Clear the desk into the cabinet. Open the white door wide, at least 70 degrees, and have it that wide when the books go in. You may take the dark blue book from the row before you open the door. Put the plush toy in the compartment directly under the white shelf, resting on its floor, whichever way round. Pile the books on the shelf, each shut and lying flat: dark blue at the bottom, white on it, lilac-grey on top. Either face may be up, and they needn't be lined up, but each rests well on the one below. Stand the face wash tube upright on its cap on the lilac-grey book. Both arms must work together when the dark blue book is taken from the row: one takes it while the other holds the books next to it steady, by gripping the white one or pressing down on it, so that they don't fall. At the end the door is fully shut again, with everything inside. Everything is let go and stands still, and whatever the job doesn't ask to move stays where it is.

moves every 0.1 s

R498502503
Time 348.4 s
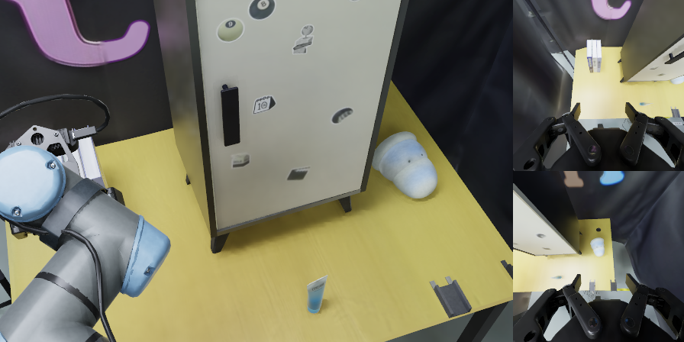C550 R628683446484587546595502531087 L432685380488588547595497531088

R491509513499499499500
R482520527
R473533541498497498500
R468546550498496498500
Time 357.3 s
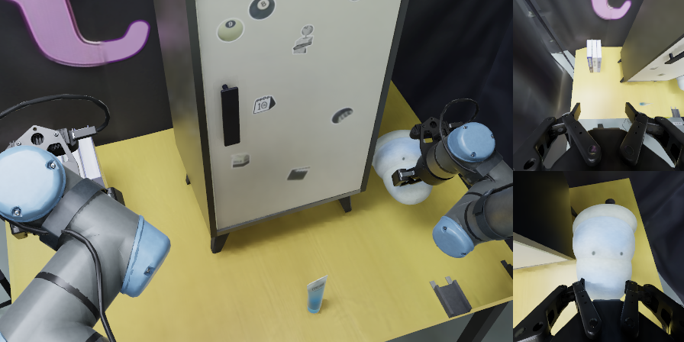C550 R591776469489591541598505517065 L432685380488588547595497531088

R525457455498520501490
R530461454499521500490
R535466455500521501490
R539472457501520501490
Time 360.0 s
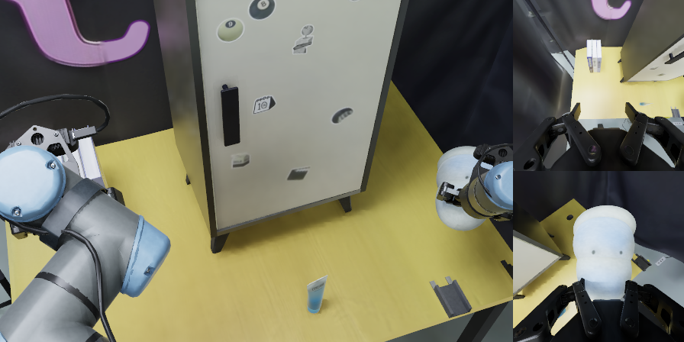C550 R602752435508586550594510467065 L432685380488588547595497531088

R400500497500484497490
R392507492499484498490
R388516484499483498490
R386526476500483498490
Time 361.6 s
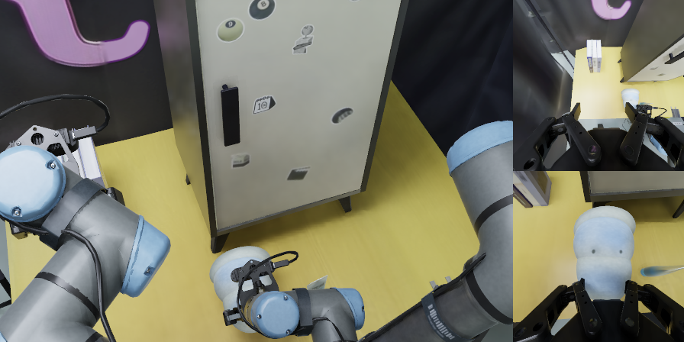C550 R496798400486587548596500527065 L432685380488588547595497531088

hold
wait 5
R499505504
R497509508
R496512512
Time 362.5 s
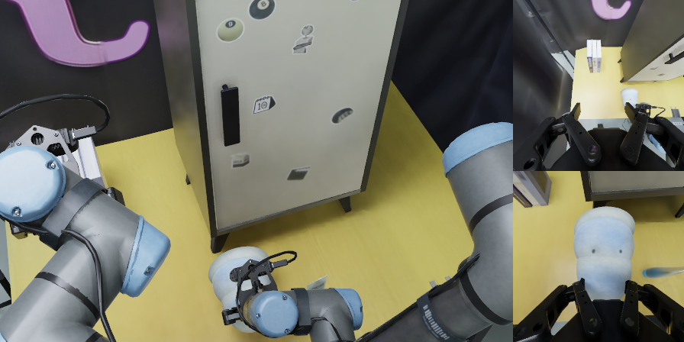C550 R495800402486587548596500528065 L432685380488588547595497531088

R496511512
R497512512
R497512511
R496513511
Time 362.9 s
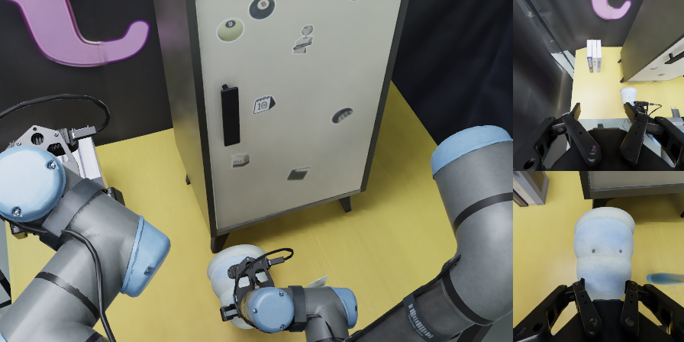C550 R494805406486587548596500528065 L432685380488588547595497531088

R496512511
R497514509
R499515506
R499516504
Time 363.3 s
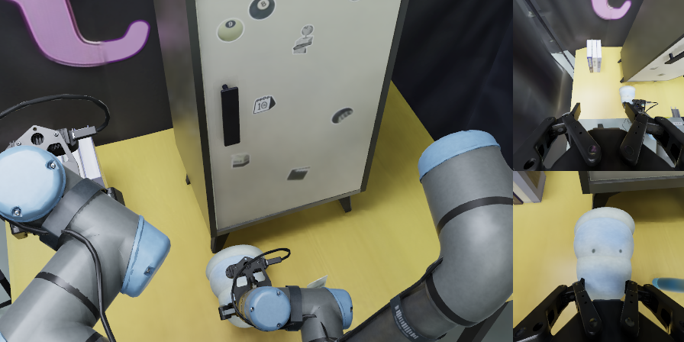C550 R493810408486587548596500528065 L432685380488588547595497531088

R499515504
R499513504
R500511503
R501507502
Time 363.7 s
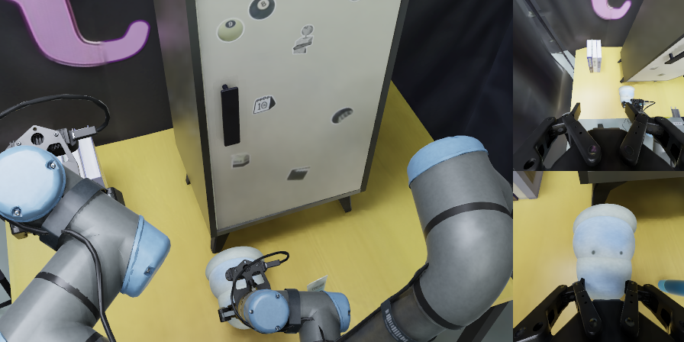C550 R493814409486587548596500528065 L432685380488588547595497531088

R501504501
R501502500500500499522
R501501500500500499522
R501501500500500499522
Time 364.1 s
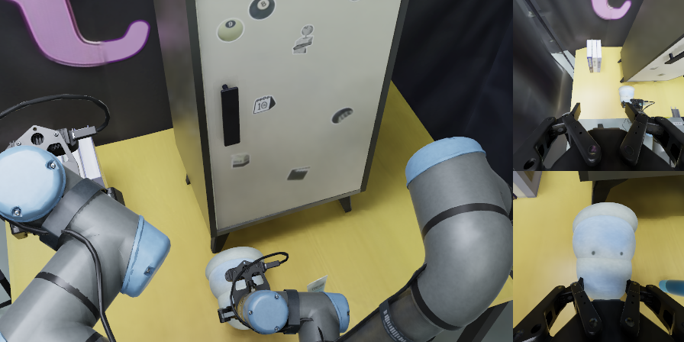C550 R493815409486587548596500528077 L432685380488588547595497531088

R501501500500500500517
hold
hold
R501494500
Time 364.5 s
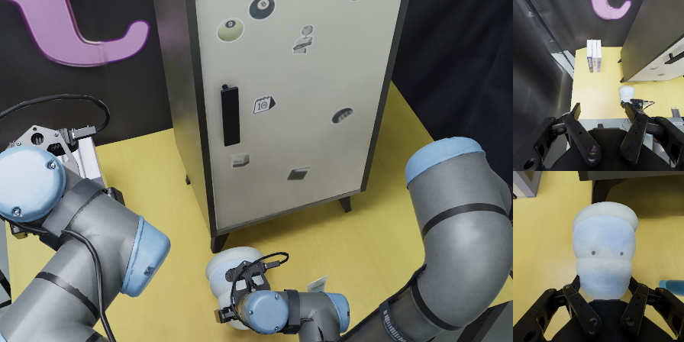C550 R493815409486587548596500528087 L432685380488588547595497531088

R501488499
R501483498
R501482498
R501482498
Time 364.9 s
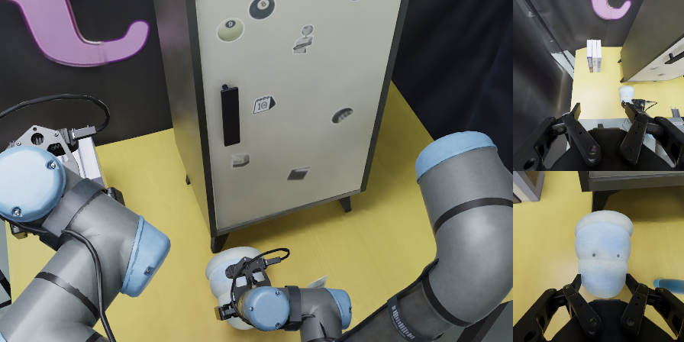C550 R493809409486587548596500528087 L432685380488588547595497531088

R501482498
R500485498
R501485499
R501484499
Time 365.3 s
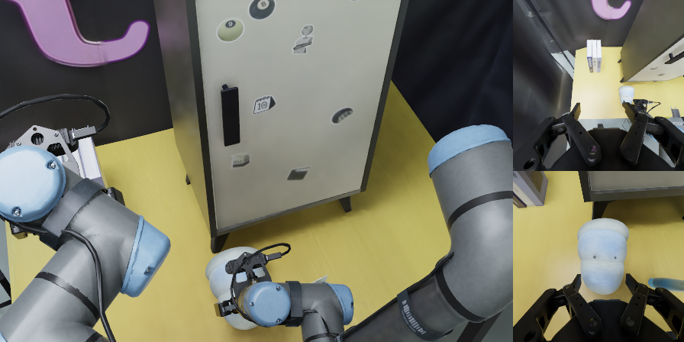C550 R493804408486587548596500528087 L432685380488588547595497531088

R501482498
R501482498
R501482498
R501482498
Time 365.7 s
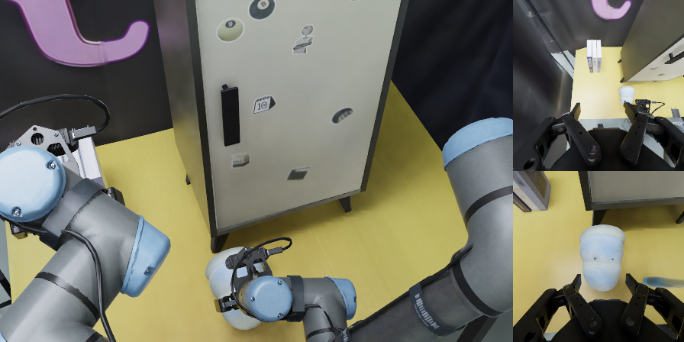C550 R494798407486587548596500528087 L432685380488588547595497531088

R500484498
R501484499501500500460
R500484500501500500460
R500484500500500500460
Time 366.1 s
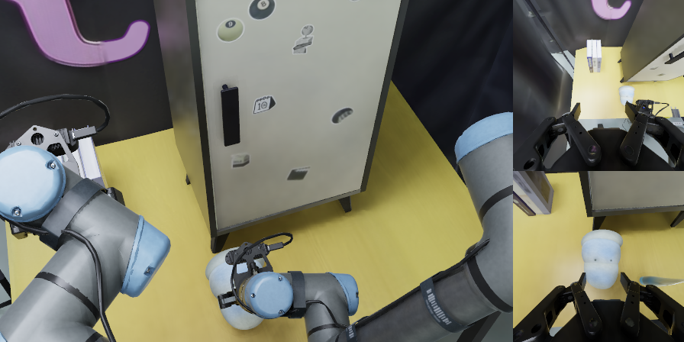C550 R494793407486587548596500528070 L432685380488588547595497531088

R500484499500500500460
R500483499500500500460
R500484499500500500460
R499490500500500501465
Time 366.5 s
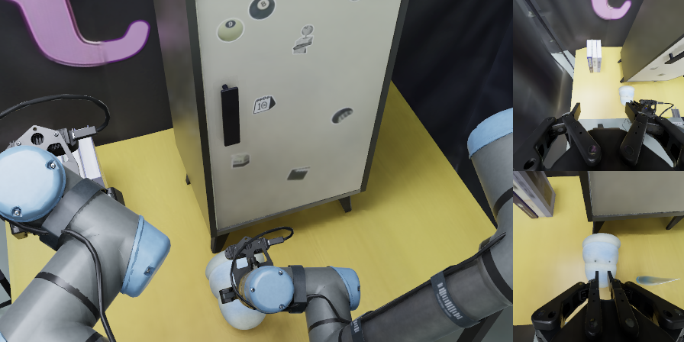C550 R494788407487587548596499528012 L432685380488588547595497531088

R499495500500500501481
R499498500500500501493
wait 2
L499500501
L495501503
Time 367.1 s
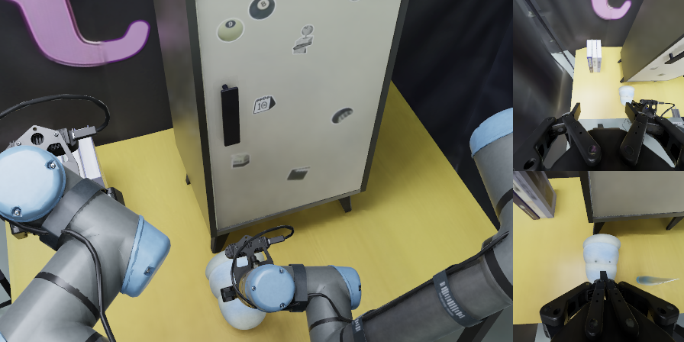C550 R494787407486587548596500528000 L431685381488588547595497531088

L489503507501500501500
L482504511502499501500
L476506515502499502500
L471509519503499502500
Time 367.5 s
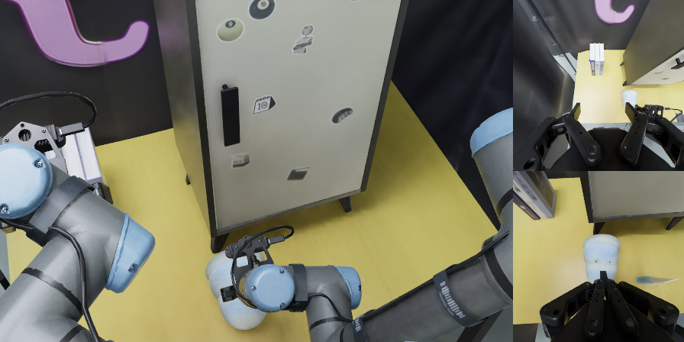C550 R494787407486587548596500528000 L425687385486586548595498532088

L467512522503499502500
L464515525504499502500
L461517528504499502500
L459520530504499503500
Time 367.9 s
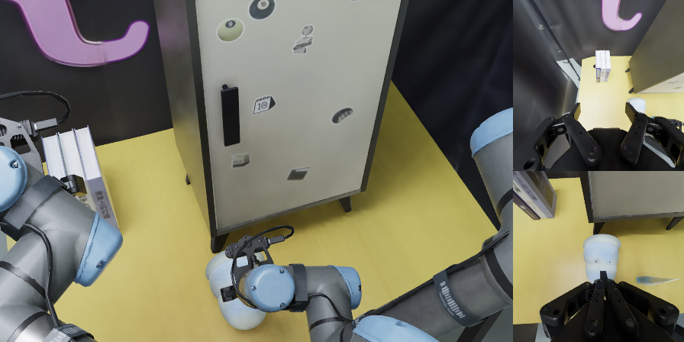C550 R494787407486587548596500528000 L412692395482583552594499533088

L458523532505499503500
L457527533505498503500
L458530534506499503500
L459534534506499503500
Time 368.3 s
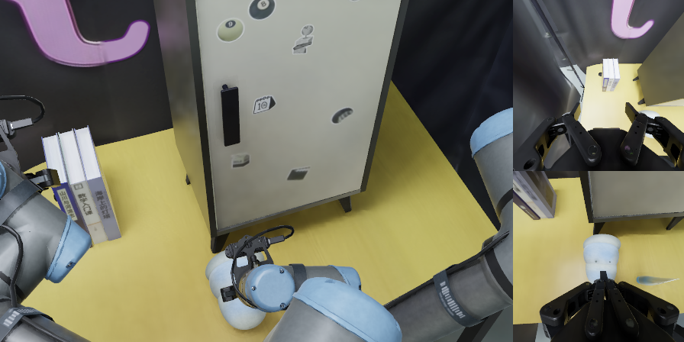C550 R494787407486587548596500528000 L396701407478579558594501534088

L461537534506499503500
L464540534506498503500
L467543534506499503500
L472545532507499504500
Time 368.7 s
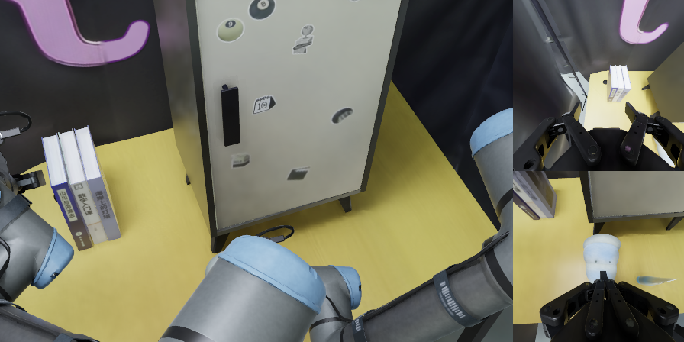C550 R494787407486587548596500528000 L383716420474573563593502536088

L476547531507499503500
L481549529508499503500
L484551527507500503500
L490551524508500503500
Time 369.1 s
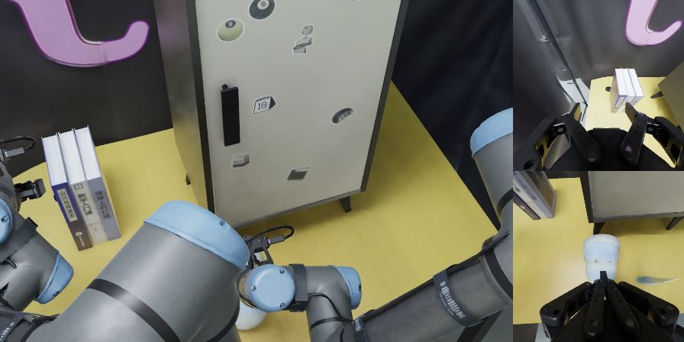C550 R494787407486587548596500528000 L377733430470565570593503537088

L495550521507500503500
L500549518508500502500
L504548515507500503500
L508547513507500502500
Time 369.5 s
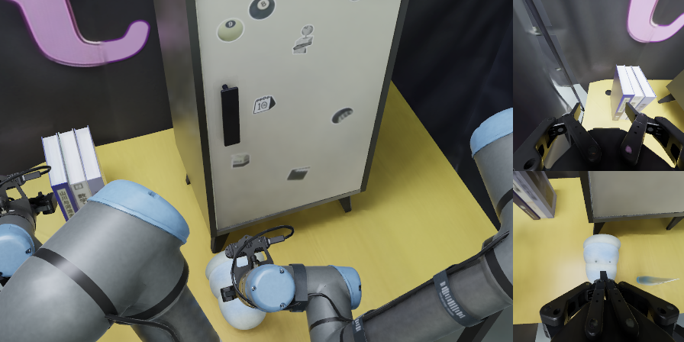C550 R494787407486587548596500528000 L377750437468557576593502537088

L512545510507500502500
L514543507507501502500
L517540504507501502500
L519537503506501502500
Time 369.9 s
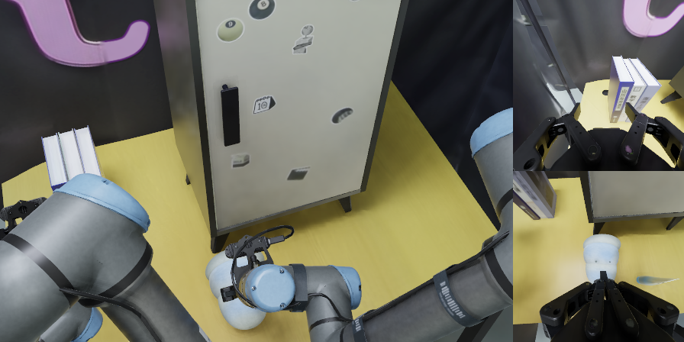C550 R494787407486587548596500528000 L382765439467549581593501537088

L521534501506500502500
L522531500505501502500
L522528498505501501500
L521524497504501501500
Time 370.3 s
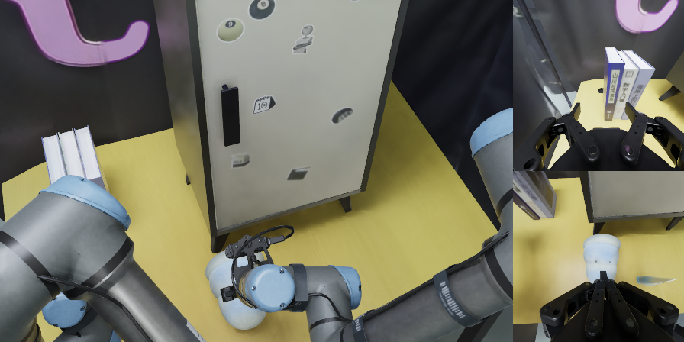C550 R494787407486587548596500528000 L389776439467543584593501536088

L520521496504501501500
L518517496503501501500
L516514496503501500500
L513511497
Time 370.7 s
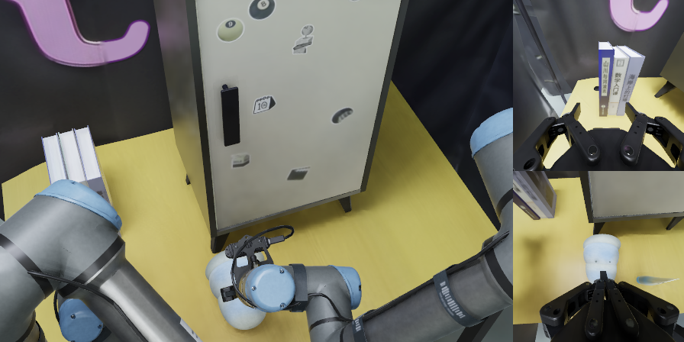C550 R494787407486587548596500528000 L395781437467539586594500535088

L510509498502500500500
L506505499
L503503499
hold
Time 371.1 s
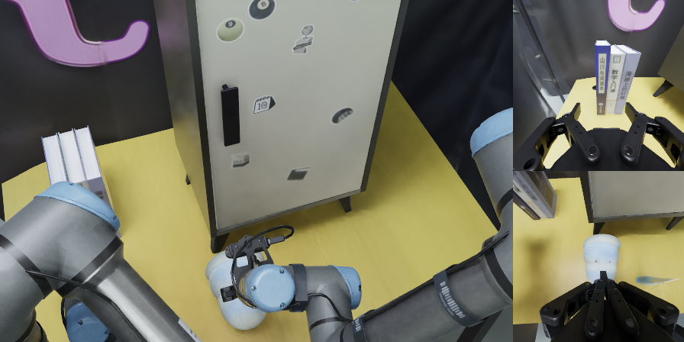C550 R494787407486587548596500528000 L397783437467538587594500535088

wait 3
R492498503
R471493510500497502500
R443485522501494505500
R421478535502491508500
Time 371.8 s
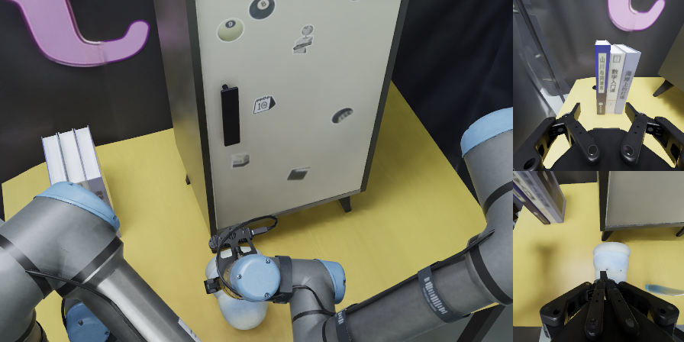C550 R485784410482586548595503531000 L397783436467538587594500535088

R410472545504490510500
R413469552505490510500
R423469553506491509500
R441474548505493507500
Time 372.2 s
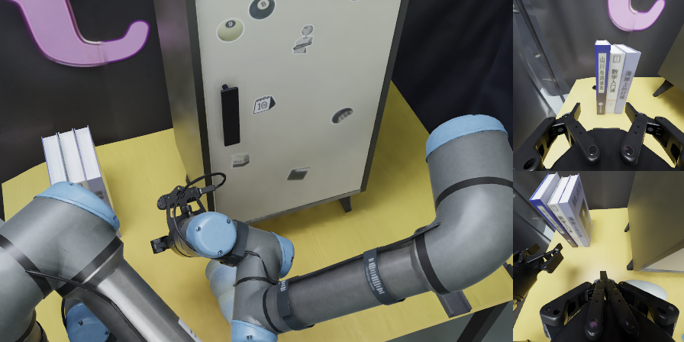C550 R451771430464579550589512544000 L397783436467538587594500535088

R463483533504495504500
R484493516502498502500
R496499505
R500502501
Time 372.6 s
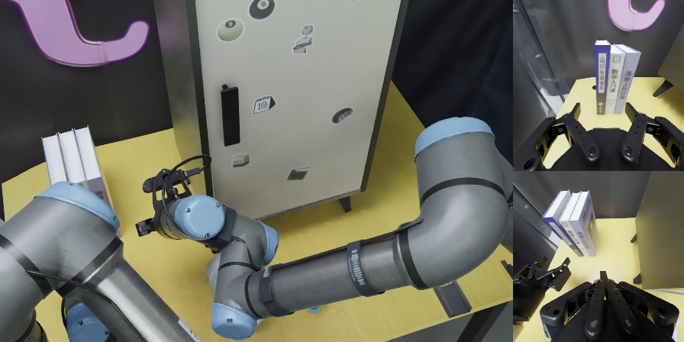C550 R445768436461577551587514547000 L397783436467538587594500535088

R501502501
R501502501
R501502501
hold
hold
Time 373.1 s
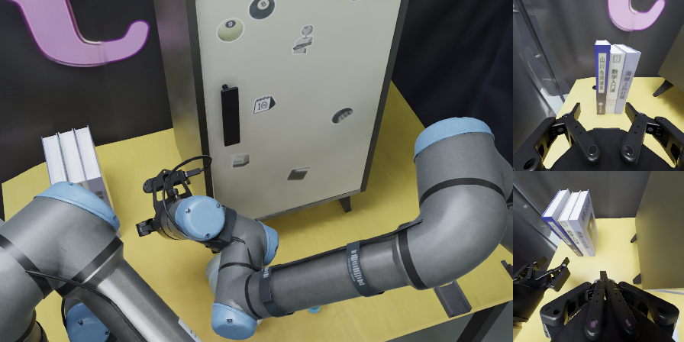C550 R445769437461577551587514547000 L397783436467538587594500535088

hold
R495499502501499500500
R483496506502497501500
R465491512504494503500
R450487518506491504500
R440484524509488505500
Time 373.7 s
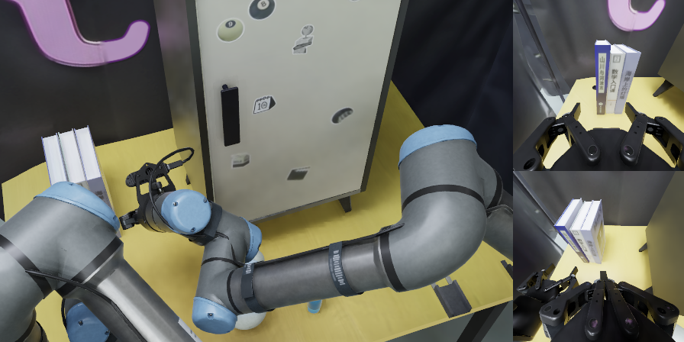C550 R432765442454572552583513554000 L397783436467538587594500535088

R437482528511487506500
R438480531513486506500
R443480532514487506500
R451480532515488506500
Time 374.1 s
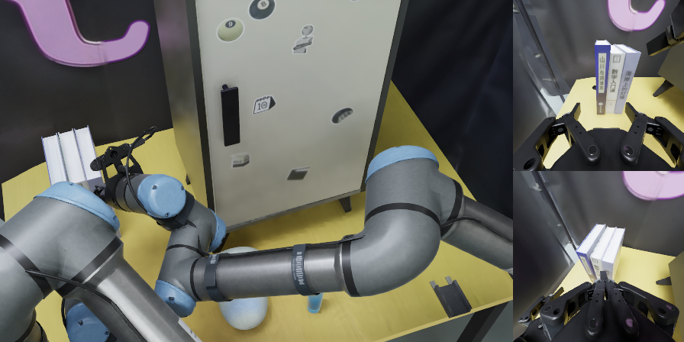C550 R411759454441560554572508569000 L397783436467538587594500535088

R461482529514490506500
R471484525512492504500
R479487519510494503500
R488492512507496502500
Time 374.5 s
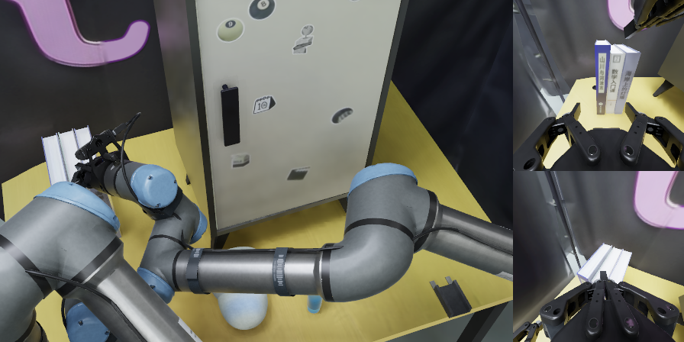C550 R401753463433548556565501576000 L397783436467538587594500535088

R495496505503498501500
R499499501
hold
hold
